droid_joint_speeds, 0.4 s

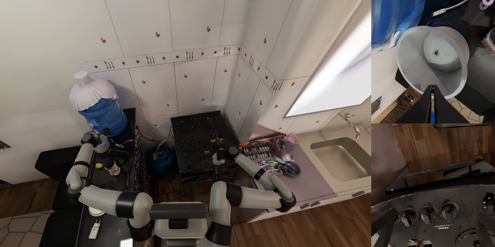R joints -16 82 -14 -141 -21 -47 -87, 312 -204 174, 1 -5 -100, 6 100 -5, 89. L joints -63 72 -55 -72 4 24 -52, 495 574 266, 37 26 -89, -72 -53 -45, 3. Camera -104 -34 1159, 63 1 -77, -2 -100 -3

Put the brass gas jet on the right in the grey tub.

[0.00, 0.00, 0.00, 0.00, 0.00, 0.00, 0.00, 0.01, 0.24, -0.42, 0.48, 0.60, -0.43, -0.26, -0.12, 1.00]
